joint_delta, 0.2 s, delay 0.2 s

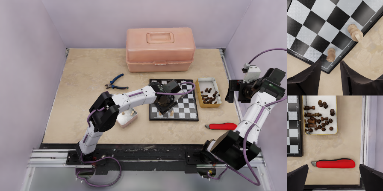R joints -39 70 74 -65 -21 -33, 233 -433 225, 57 0 -82, 0 -100 0, 89. L joints -59 122 101 -49 -3 -3, 241 -90 75, 20 -28 -94, -82 -57 -1, 33. Camera -162 13 956, 49 0 -87, -1 -100 0

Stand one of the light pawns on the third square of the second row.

L545380450446530582501
